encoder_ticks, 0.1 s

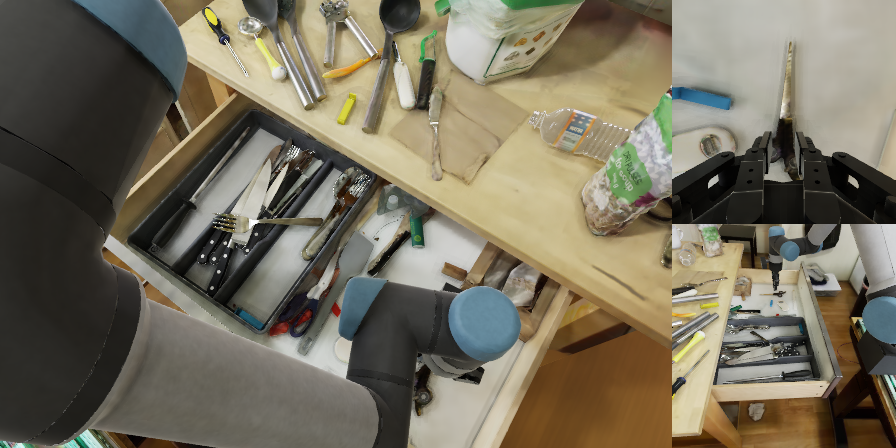R joints -241 -40 94 -144 -90 -72, 436 -505 84, 0 1 -100, 20 -98 -1, 22. Camera 241 -459 833, 35 29 -89, 65 -76 0
-693,1597,3121,405,1024,1227,22

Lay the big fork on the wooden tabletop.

-692,1594,3122,406,1024,1228,22
